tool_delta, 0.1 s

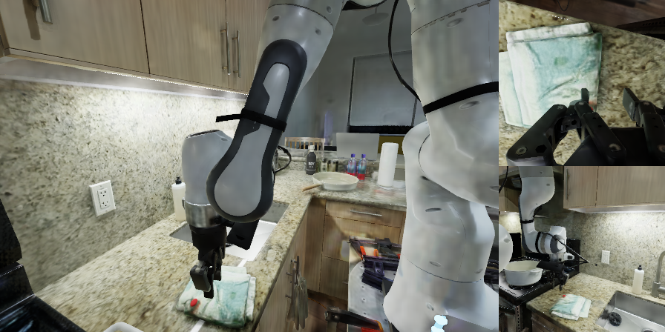R -90 377 398, 1 100 0, -21 0 -98, 45. Camera 488, 0 24 97, 100 2 0

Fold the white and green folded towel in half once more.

R500501525500500500499
